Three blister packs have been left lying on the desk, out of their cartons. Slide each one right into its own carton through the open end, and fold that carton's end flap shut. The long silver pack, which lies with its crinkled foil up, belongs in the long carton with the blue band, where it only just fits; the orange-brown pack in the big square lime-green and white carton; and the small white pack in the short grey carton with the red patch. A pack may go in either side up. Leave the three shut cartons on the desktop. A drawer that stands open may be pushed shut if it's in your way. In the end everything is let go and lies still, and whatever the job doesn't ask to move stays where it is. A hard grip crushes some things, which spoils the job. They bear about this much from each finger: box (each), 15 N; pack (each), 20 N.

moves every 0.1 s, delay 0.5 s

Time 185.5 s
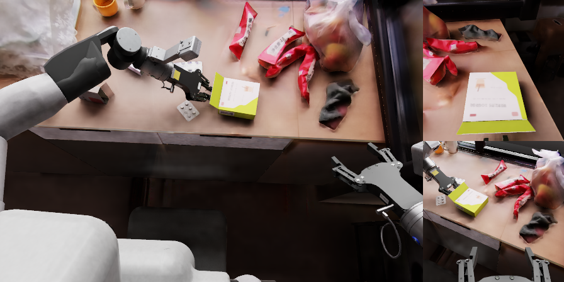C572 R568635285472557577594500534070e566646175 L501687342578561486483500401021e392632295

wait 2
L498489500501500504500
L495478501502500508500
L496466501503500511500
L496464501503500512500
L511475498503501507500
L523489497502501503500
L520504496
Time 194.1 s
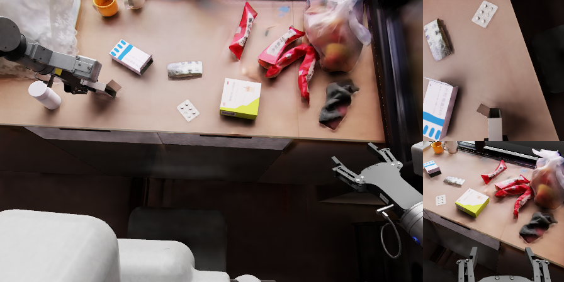C572 R568635285472557577594500534070e566646175 L423675343534592521470531410020e351600266

L503505497504502498511
L499505495501500499511
L497507493500500500521
L495511490499500500515
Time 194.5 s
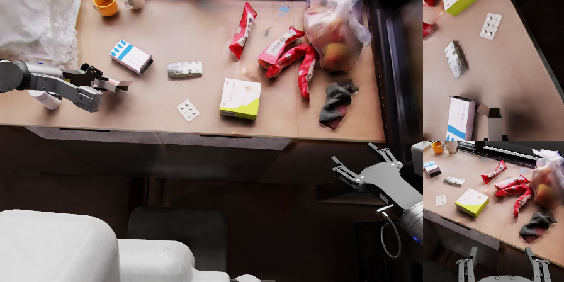C572 R568635285472557577594500534070e566646175 L430676344546579540466557425020e345605260

L495514489499500500518
L495515489500500500511
L494512487500500500506e492513489
L494508485e491514486
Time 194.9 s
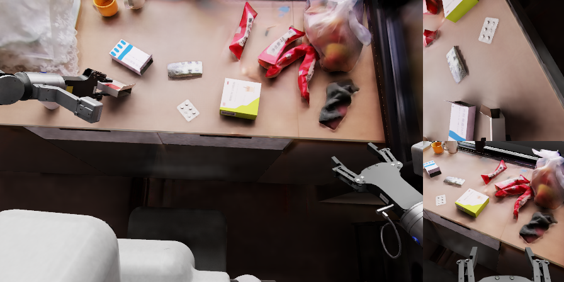C572 R568635285472557577594500534070e566646175 L430679342547578541467559427038e343608258

L494493486498498498500
L494482488497497497500
L494481497494489490494
L494488502489482485494
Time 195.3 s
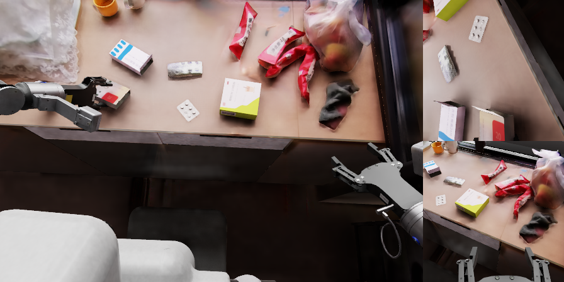C572 R568635285472557577594500534070e566646175 L427683337547578541466559426052e340610254

L492495504486480483488
L492497505486480483491
L491499505486479483489
L491499504486479483493
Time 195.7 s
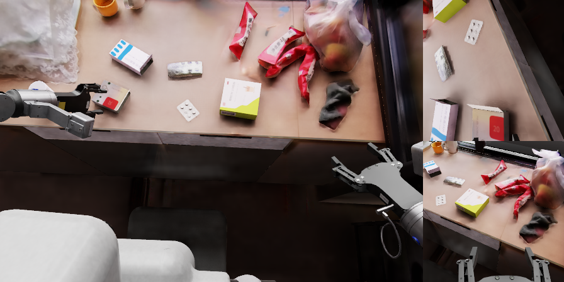C572 R568635285472557577594500534070e566646175 L425679334549577540476556421050e338613249

L491499504486479483490
L491499505486479484493
L492500504487482485491
L493500503488484487494
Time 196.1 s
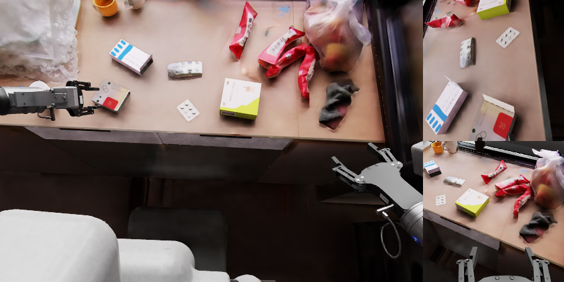C572 R568635285472557577594500534070e566646175 L423677335556572540514539409037e336616245

L494500503492488491495
L496499502495492494500
L498500500498496497500
hold
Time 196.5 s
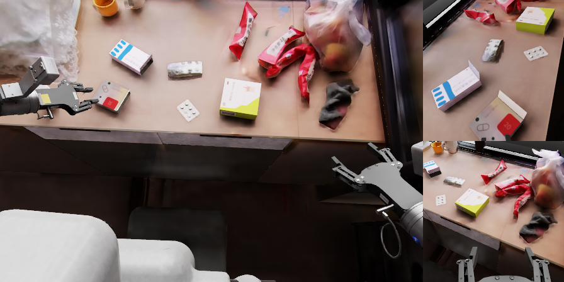C572 R568635285472557577594500534070e566646175 L420677336561567543547513413026e335618242

hold
hold
hold
R500500501e500501500
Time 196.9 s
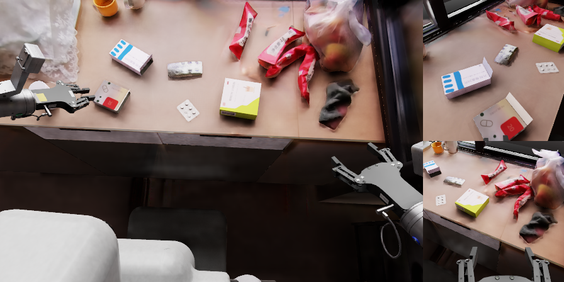C572 R568635285472557577594500534070e566647175 L419677337562564545558500419021e334619240

R499501502501500501500e500502502
R497502505501499502500e501505503
R495504508502499503500e501507505
R493504512503498504500e502510508
R491505514503498505500e502512510
R489505517503497506500e503513512
R486505519503497507500e503515514
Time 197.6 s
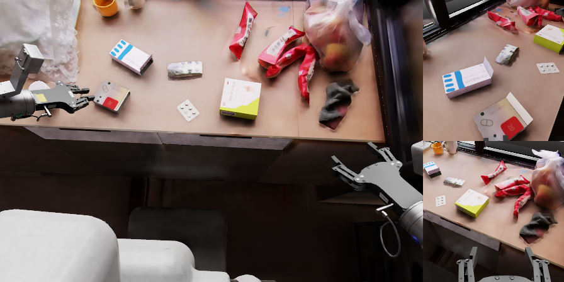C572 R568636286471556578594501535070e567648176 L419677337562564545558501419021e334620240

R484505521504497508500e503516516
R480505523505496508500e502517518
R477504526504495508500e503517521
R473503527504494508500e505517524
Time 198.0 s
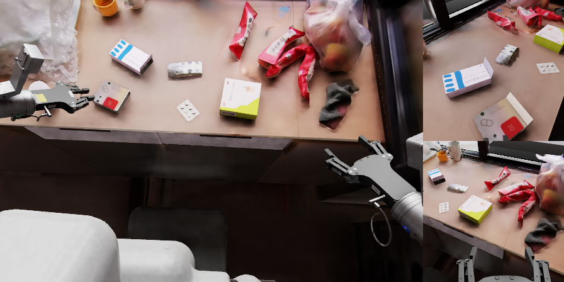C572 R565638291465551579593506537070e567652179 L419677337562564545558501419021e334620240

R470501528504494508500e504516526
R466500529504494508500e504516528
R462499529503493508500e504514530
R458497528503492507500e504512532
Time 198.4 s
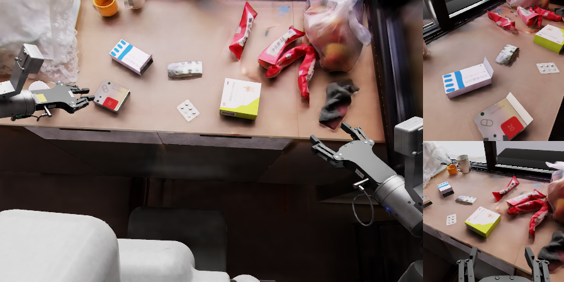C572 R558640300456543579590514542070e568658186 L419677337562564545558501419021e334620240

R456496527503492506500e504510533
R453495525502491505500e504508534
R450495523501491504500e504506536
R450495521501492503500e504503536
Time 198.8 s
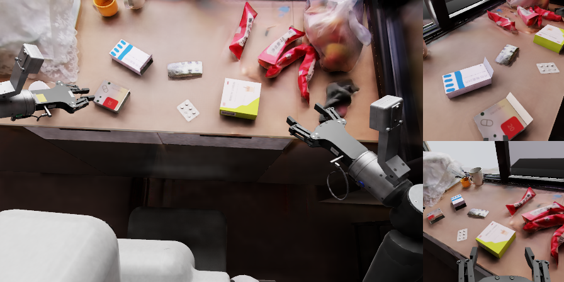C572 R545641312446534577584522549070e570664196 L419677337562564545558501419021e334620240

R448496518500491502500e503501535
R447497514499491501500e504498536
R448499512499492499500e503495535
R450501509499492497500e503492534
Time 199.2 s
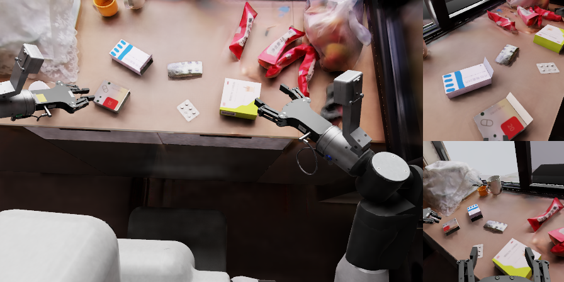C572 R524641323434527570575528559070e571667211 L419677337562564545558501419021e334620240

R451503506498493496500e504489533
R455506504498494495500e504487531
R459509501497494493500e503485530
R463512500497495492500e503483528
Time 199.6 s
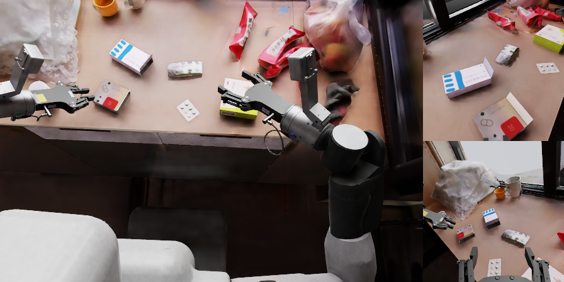C572 R507641329428528563569530566070e573667223 L419677337562564545558501419021e334620240

R468515499497496491500e503481526
R473518498497497490500e503480523
R479519498497498489500e503480521
R484521498497499489500e503479519
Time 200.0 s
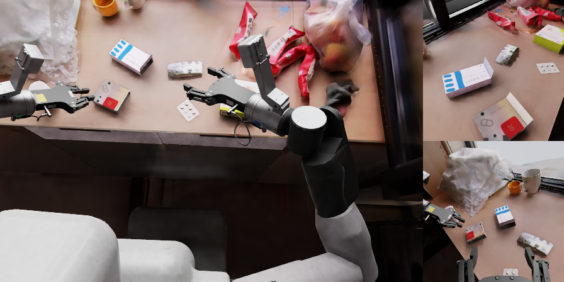C572 R488645330425536555565529570070e574662235 L419677337562564545558501419021e334620240

R490522498498500488500e503479516
R495522498498500488500e503479513
R499522499498501489500e503479512
R504522500498502489500e503480510
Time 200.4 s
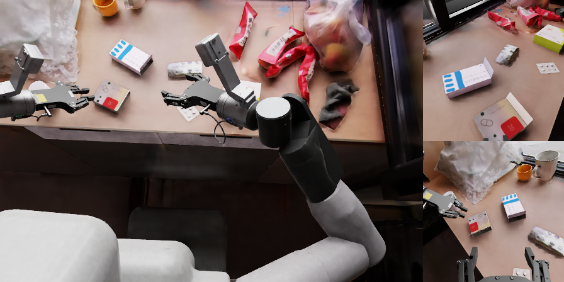C572 R477653330428549550566524571070e575655244 L419677337562564545558501419021e334620240

R508521500498502488500e502481508
R510519500498502489500e502482507
R512517501498503490500e502483505
R513515501499503491500e502485504
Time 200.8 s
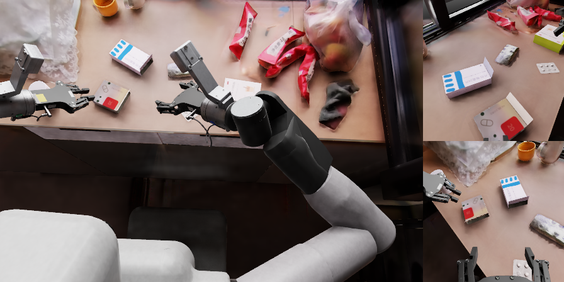C572 R475663329438561548570516570070e576647250 L419677337562564545558501419021e334620240

R513513501499503492500e502486503
R512511501499503493500e502488502
R511509501500502494500e501490501
R510507501500502495500e501493500
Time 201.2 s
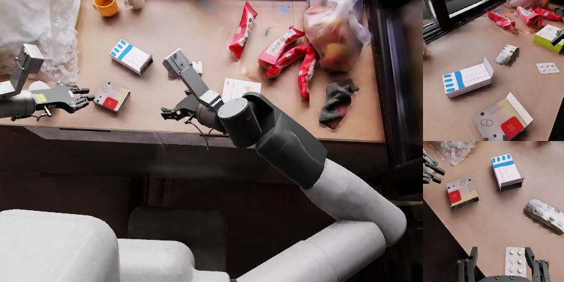C572 R479671329450572548574508566070e577640253 L419677337562564545558501419021e334620240

R508505500500502496500e501495500
R504502500e500496500
Re500498500
hold
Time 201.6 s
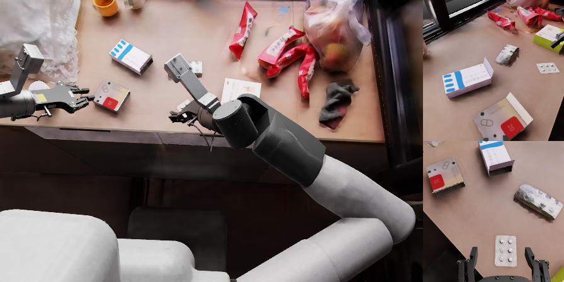C572 R483676329459577548577501564070e577636254 L419677337562564545558501419021e334620240

hold
hold
hold
R501509499500500500494
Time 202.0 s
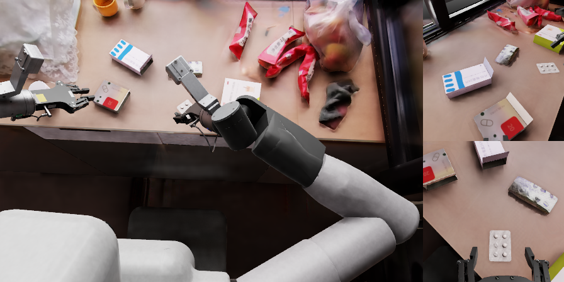C572 R485678329462579549578499562070e578634254 L419677337562564545558501419021e334620240

R502517497500500500494
R502526494498500500489
R501528495498500500492
R501522496499500500495
R501515497
R500510498
R499508499e500496501
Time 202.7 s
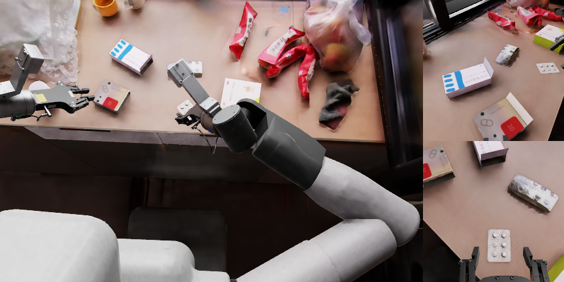C572 R486683329462578550578498562062e578635253 L419677337562564545558501419021e334620240

R500505499e500495501
R501503499
R502503499
R502503499
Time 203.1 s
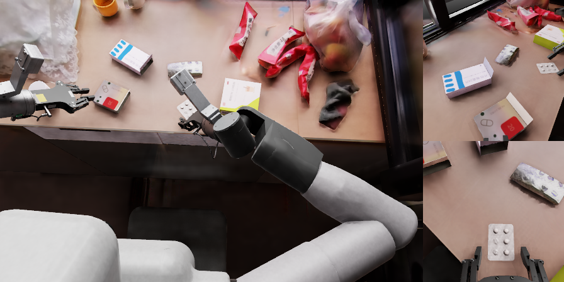C572 R486689328462578550578499562058e578637252 L419677337562564545558501419021e334620240

R501503499
R501503499
R501503499
R501503499
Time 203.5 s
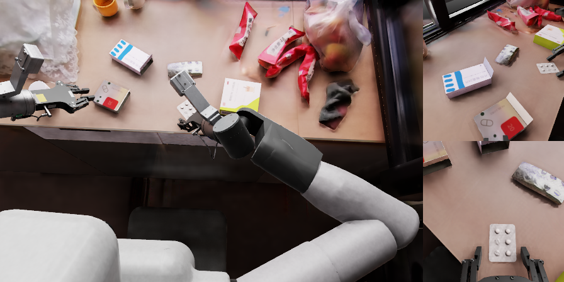C572 R486689328462578550578499562058e578636252 L419677337562564545558501419021e334620240

R501503499499500500494
R501503499499500500494
R502503499499500500488
R503503500499501500489
R502503500499501500488
R501503499499500500493
R500503498
R500502497
R500502497
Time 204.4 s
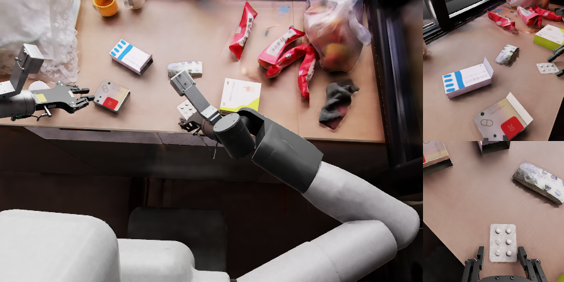C572 R486689328461578549578499562045e578636252 L419677337562564545558501419021e334620240

R499502498
R499502498
R499502498
R499502498
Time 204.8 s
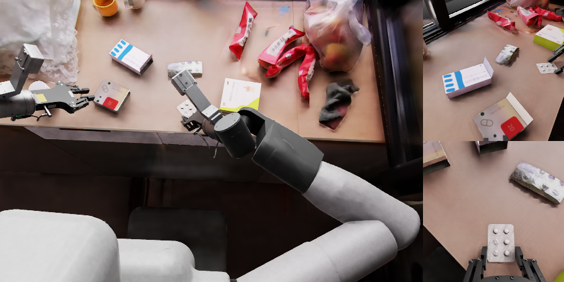C572 R486689329462578550578499562041e578636252 L419677337562564545558501419021e334620240

R499502498
R499494498499500500495
R499485498499499500507
R479481501500490500500
R460481504501482501500
R444486505501478501500
R438490506502478501500
R442494504501479501500e470486540
R452495502500480501500e472480533
R470499506502488500500
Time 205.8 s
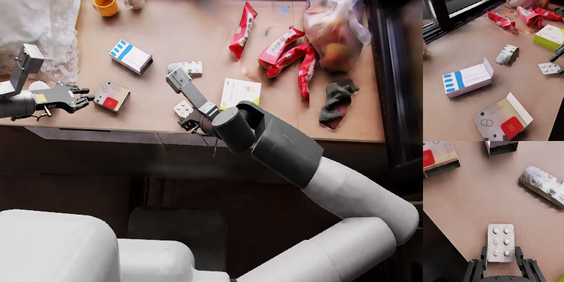C572 R479685327456580542570500572040e575635257 L419677337562564545558501419021e334620240

R481504506502495500500
R488508503
R490508503
R493504502e496495504
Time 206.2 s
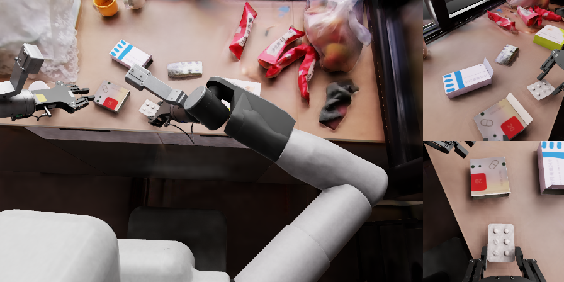C572 R458684328445579527545501589040e565633270 L419677337562564545558501419021e334620240

R496500501e498494502
R499496501
R498496501
R498497501
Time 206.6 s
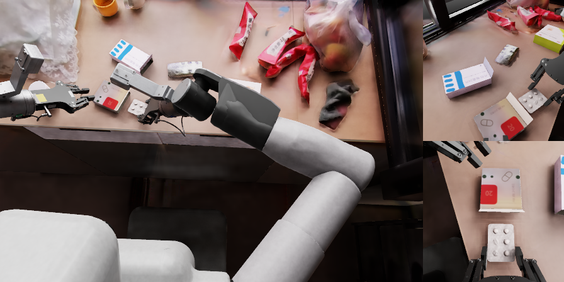C572 R453687330444579526541500591040e561631275 L419677337562564545558501419021e334620240

R498497501
R498497501
R499498500
hold
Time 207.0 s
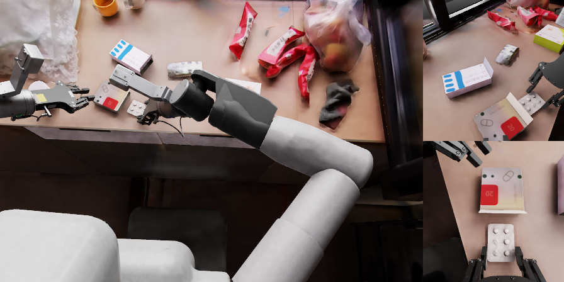C572 R452688330444579525541500591040e560631276 L419677337562564545558501419021e334620240

hold
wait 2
R495499503500501500500 L504501504500506500500
R490499505 L507502507500511500500
R487500505 L511505512499517500500
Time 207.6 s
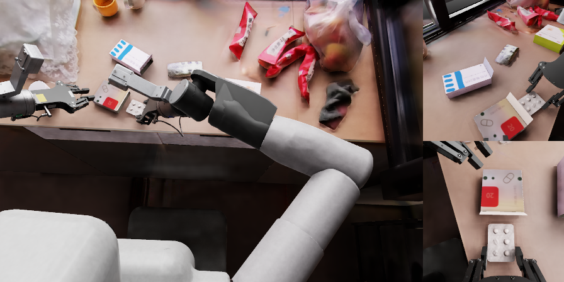C572 R452687330444579526541500591040e559631276 L419677337562564545558501419021e335619241

R487502505 L514507514499521500500
R485503506 L511511515500517501500
R482503507e484495511 L508514511500513501500
R483504506e485494510 L504516505499507501500
R487503506 L500516503
R493502503499501500514 L499512500
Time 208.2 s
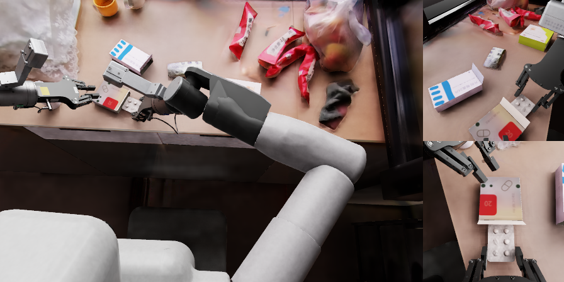C572 R448687333444578527542499591040e556631279 L424677340572563529537500407021e338617250

R497501501499501500510 L500508500
R505501497502500505506 L500504500
R510501494505499510500
R516504492505500513495
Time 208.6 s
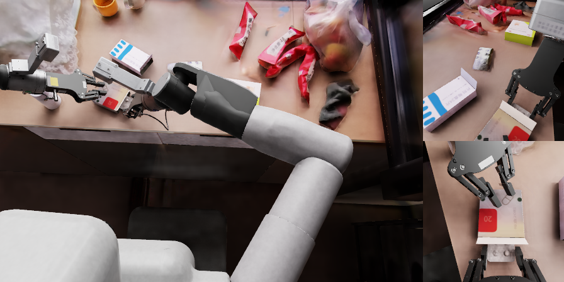C572 R442688335444579526542499591040e552630282 L426682343574564521527500404021e342615259

R516505491505500514495
R511507493504500512488
R506508496503500510488
R502507497503500509488
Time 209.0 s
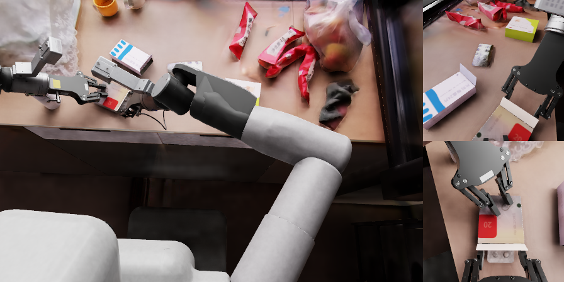C572 R443686335436571530542499591050e556632278 L426684343574564520527500404021e342616260

R502507497503500509488
R501509497501500506488
R502511497499500502489
R501507499499500500494
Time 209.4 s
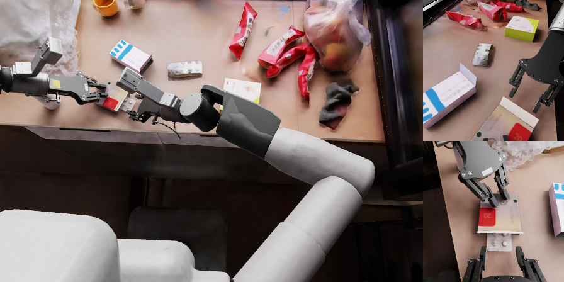C572 R445686334426557535541499591038e564637271 L426684343574564520527500404021e342616260

R501504499
R501502499
R500502499
R500502499
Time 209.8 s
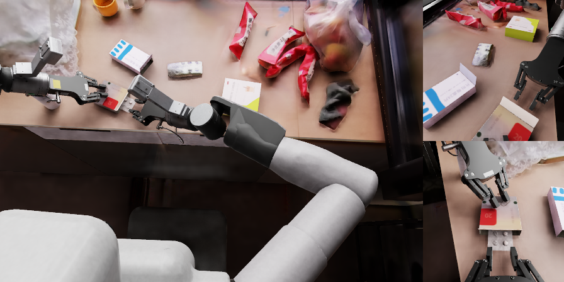C572 R446689333421549536541500591021e566640268 L426684343574564520527500404021e342616260

R500502499
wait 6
R494500502
R488499505 L500501500
R486499506
R486499507
R487499507
R488499507
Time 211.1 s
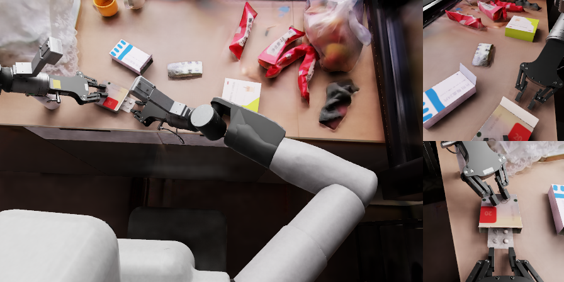C572 R445689333421550536542500591020e565640269 L426684343574564520527500404021e342616260

R499499502
R510498497
R515495495498500494500
R514492496496500490500
